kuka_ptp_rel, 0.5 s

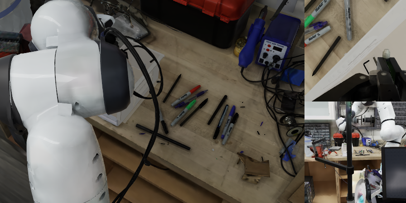R joints 41 24 -1 -108 -29 126 15, 529 326 149, 21 -34 -92, -63 67 -40, 7. Camera -100 -195 1072, 52 33 -79, 54 -84 0

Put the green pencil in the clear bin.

PTP_REL {A1 0.22, A2 6.73, A3 -0.88, A4 0.48, A5 -1.90, A6 5.65, A7 3.56}
GRIP(0.0)
